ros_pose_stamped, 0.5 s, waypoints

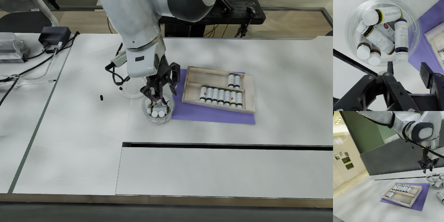R 690 -209 122, 14 28 -95, -68 73 12, 39. Camera 960 -214 561, -44 0 -90, 0 100 0
pose: {position: {x: 0.6896, y: -0.2094, z: 0.1224}, orientation: {x: -0.352, y: 0.922, z: 0.108, w: 0.117}}
gripper: {position: 0.0394}

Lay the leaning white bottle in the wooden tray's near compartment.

pose: {position: {x: 0.6944, y: -0.2025, z: 0.0862}, orientation: {x: -0.355, y: 0.921, z: 0.106, w: 0.118}}
